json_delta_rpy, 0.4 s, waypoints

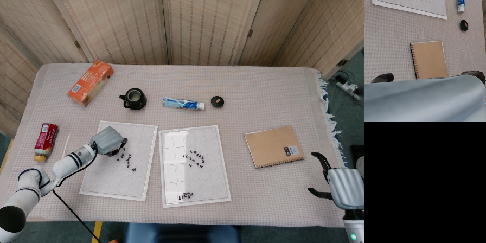R 332 -424 196, 49 42 -77, 85 -5 52, 103, tips -17 69 145, -20 159 147, -29 79 93, -42 84 75, -56 85 63. L 479 249 27, -17 -26 -95, 77 -64 4, 11, tips 5 99 112, 25 114 141, 24 81 82, 39 86 72, 57 83 68. Camera 208 -20 875, 42 1 -91, -2 -100 -2

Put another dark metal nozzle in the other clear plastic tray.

{"right": {"thumb": {"thumb_x": 0.1, "thumb_y": 0.1, "thumb_z": 0.0}, "middle": {"middle_x": 0.1, "middle_y": 0.0, "middle_z": -0.2}}, "left": {"position": {"x": 0.4, "y": -13.4, "z": 28.3}, "rotation": {"roll": -0.2, "pitch": -0.9, "yaw": -5.8}, "grip": 0.05, "thumb": {"thumb_x": 0.1, "thumb_y": -0.1, "thumb_z": 0.2}, "index": {"index_x": 0.0, "index_y": 0.1, "index_z": 0.0}, "ring": {"ring_x": 0.0, "ring_y": 0.0, "ring_z": -0.1}, "little": {"little_x": 0.0, "little_y": 0.0, "little_z": -0.1}}}
